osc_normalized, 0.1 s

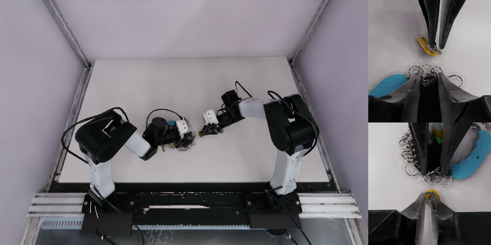R 291 -58 44, -23 87 -43, 92 34 19, 3. L 284 -5 29, 35 -88 -33, -93 -34 -9, 21. Camera -115 -1 853, 49 3 -87, 0 -100 -3

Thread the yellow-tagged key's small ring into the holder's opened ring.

[0.000, 0.000, 0.000, 0.000, 0.000, 0.000, 1.00, 0.001, -0.007, 0.001, 0.004, -0.014, -0.004, 0.67]
